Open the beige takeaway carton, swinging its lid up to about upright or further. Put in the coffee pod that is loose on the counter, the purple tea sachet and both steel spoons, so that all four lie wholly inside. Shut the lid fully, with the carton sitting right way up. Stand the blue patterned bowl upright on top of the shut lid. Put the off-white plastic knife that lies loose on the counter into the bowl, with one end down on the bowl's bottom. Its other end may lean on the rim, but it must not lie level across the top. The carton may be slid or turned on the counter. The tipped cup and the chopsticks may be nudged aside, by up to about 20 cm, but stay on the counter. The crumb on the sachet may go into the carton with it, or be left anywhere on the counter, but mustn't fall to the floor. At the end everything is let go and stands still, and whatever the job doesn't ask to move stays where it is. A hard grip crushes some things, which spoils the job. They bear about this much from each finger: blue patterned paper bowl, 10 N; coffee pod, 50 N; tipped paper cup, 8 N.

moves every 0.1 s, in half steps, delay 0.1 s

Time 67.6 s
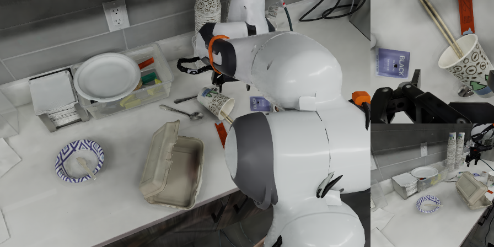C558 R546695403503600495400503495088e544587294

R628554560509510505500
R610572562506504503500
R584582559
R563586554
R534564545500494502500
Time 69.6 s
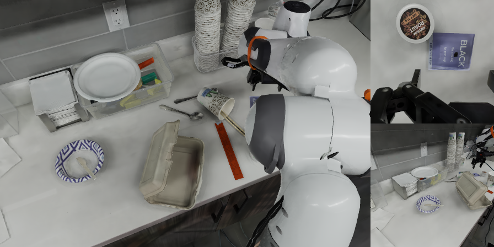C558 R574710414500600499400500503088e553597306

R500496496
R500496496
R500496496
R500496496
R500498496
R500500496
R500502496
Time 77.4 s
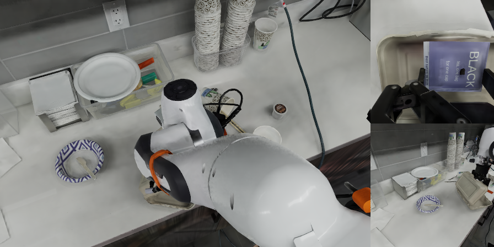C558 R501705341506600498483499402076e536574251

R419490514495498466490
R423488519493498469490
R447492517494500476490
R465494515494500482490
R513500511499500506490
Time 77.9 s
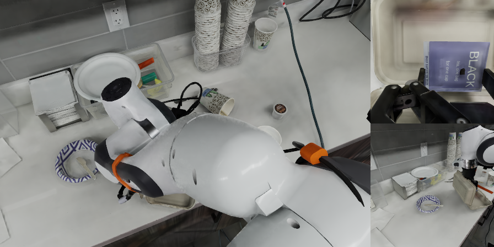C558 R484704342520598497484500401076e532576262

R555500507504500526490
R579520505507498533490
R595540503511496531490
R584560496510496519490
R563576488507494511490
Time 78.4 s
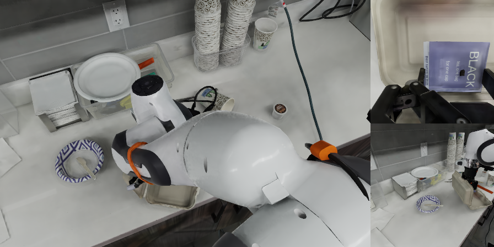C558 R489710346504600497482498402076e533576264

R539574486505494506490
R521570488502494502490
R515558493502494500490
R516548497502494500490
R520528498504494498490
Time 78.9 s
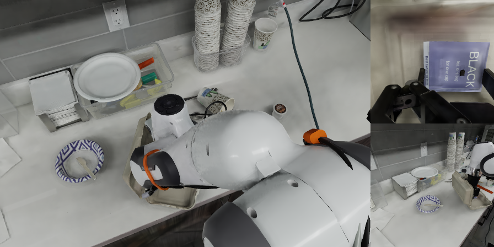C558 R493722345499600499482499402076e533577270

R522514498504494496490
R522502498504494496490
R520496498504496496490
R520494498504496496490
R520494498504496496490
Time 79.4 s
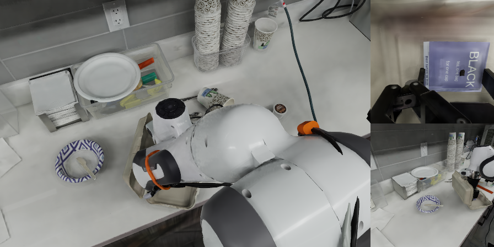C558 R493726345499600498483498402076e533578274

R518494498504498496490
R516494497
R510494495
R506494495
R502494496
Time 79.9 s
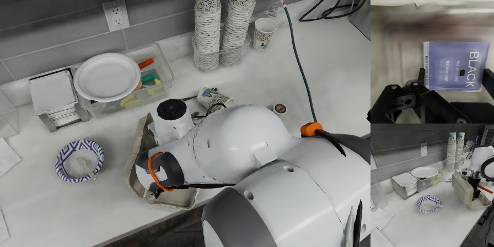C558 R495726345500600500484500401076e533578273

hold
hold
R496502500
R496502500
R498502500
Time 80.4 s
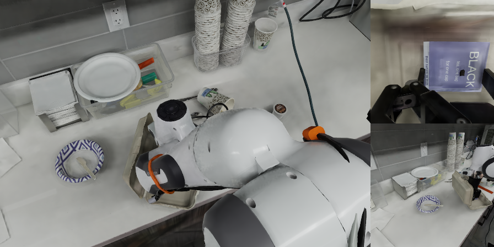C558 R495725344501600500484500401076e534577271

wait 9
R498502502500500500514
R498500502500500500512
R502476502500500502512
R504450502500500502507
R510416499
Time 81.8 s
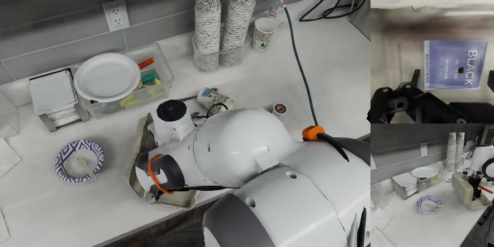C558 R495725345500600500483500401088e534577270

R516386495
R523368512
R527362528500498500500
R529390570498502500500
R526420606496504502500
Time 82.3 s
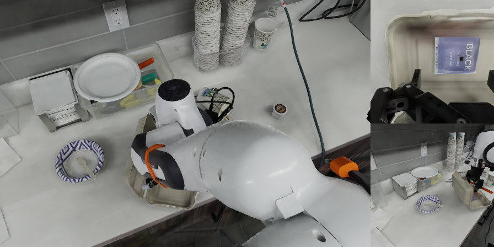C558 R498707349501600502482502402088e535575260

R523454634494506503500
R522478655492506501500
R518496667492506501500
R510502672492508501500
R484514670492514501500
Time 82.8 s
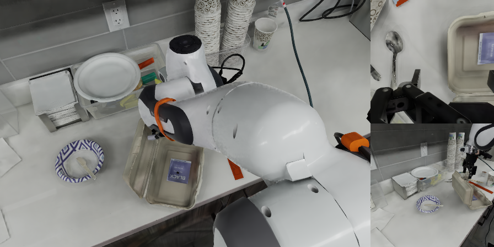C558 R503697373500600504476503403088e536577270

R461520666492518499500
R447548642492518499500
R443572618492516499500
R455586576494512499500
R472588545494506497500
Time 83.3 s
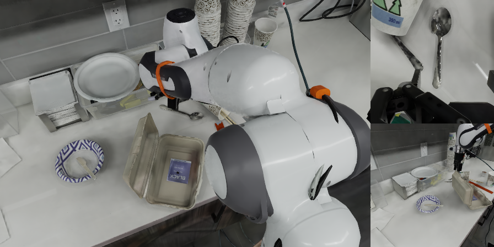C558 R497703399498600502466501406088e536587294

R484558526496502496500
R492528519
R493504515
R495492513
R495492509
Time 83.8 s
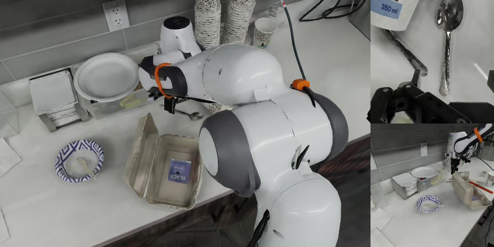C558 R495713402498600498464498407088e534594303

R497494506
R496496502
hold
hold
hold
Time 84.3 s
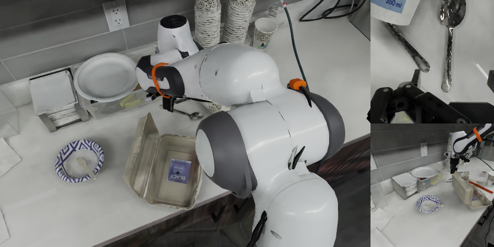C558 R494712403499600500464500407088e533594303

R504500500
hold
hold
hold
hold
R500508498500500500460
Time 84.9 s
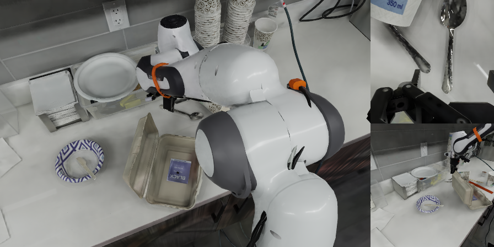C558 R495713404500600500464500407088e533594303

R500518498500500500460
R500528498500502500460
R498536500500502500460
R498540502500502500460
R497540506502502500465
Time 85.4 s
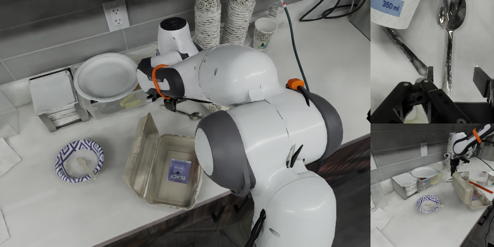C558 R495715403500600499464499407052e533595304

R495538509504502502474
R493538511504500502484
R493532511504500502494
R495528509
R495524511
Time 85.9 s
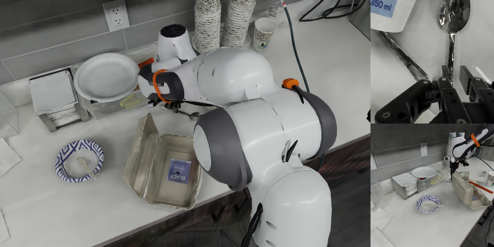C558 R495721403501600498463498407021e533597306

R495520511
R495518509
R495518509
R495518509
R495520509
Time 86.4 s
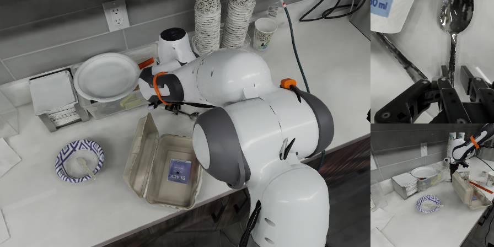C558 R495724403501600498463498407022e532599308

R497516508
R497512508
R497508508
R497508508
R495508509
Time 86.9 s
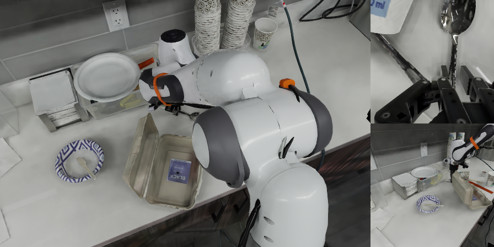C558 R495725403501600498463499407022e532599308

R497508506
R498508502
R498506500
R500506500
R500506498
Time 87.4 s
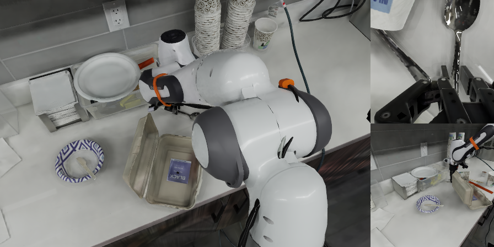C558 R494725404500600500463500407022e532599308

R500506498
R500508498500500500477
R500510498500500500477
R500510498500500500480
R503504494500500500489
R503504494498500500489
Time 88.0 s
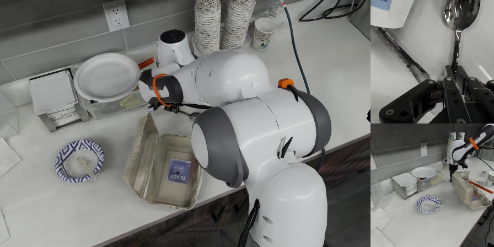C558 R494725404500600500463500407011e532599308

R503504492498500500489
R503504492
R503504492
R503504492
R503504492
R503504492
R503504492
R500488478
R497472466
R496464462
R496456462
R499430468
R500408474
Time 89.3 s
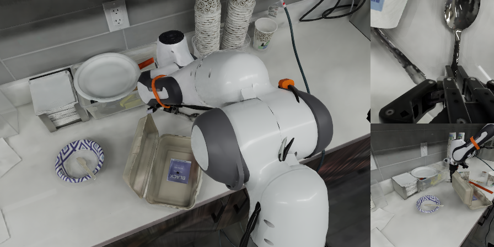C558 R493724402500600500464501407011e532598306

R504380474498504500490
R507362467496508500490
R525364441494548503490
R544374416494584505490
R561410376494614505490
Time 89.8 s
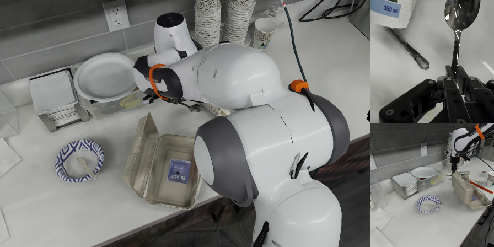C558 R494706402501600503452503412011e533591298

R570440345494630503490
R553468312494622503490
R531484296496608502490
R515492290500596504490
R509494290500588504490
